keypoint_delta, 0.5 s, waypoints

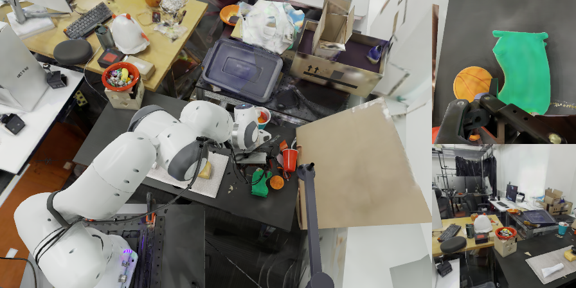R 175 1148 439, 21 84 -49, -93 32 15, 86. Camera 1213, 0 89 46, 100 0 0

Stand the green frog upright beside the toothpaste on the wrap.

R512537485509495500501502499
